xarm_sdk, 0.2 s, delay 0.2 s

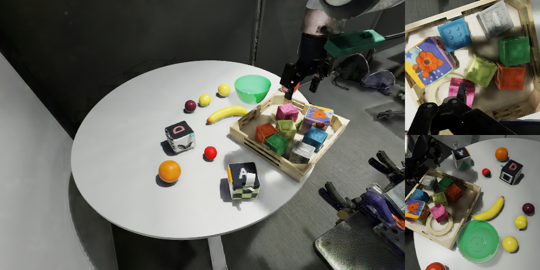R 481 91 194, -7 7 -99, 5 100 7, 88. Camera 164 528 547, 65 -25 -72, -44 -89 -9
arm.set_servo_cartesian([480.7, 90.5, 193.9, 175.9, -4.0, 177.6])
arm.set_gripper_position(850)

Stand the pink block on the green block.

arm.set_servo_cartesian([549.0, 41.6, 125.9, 180.0, -0.6, 168.4])
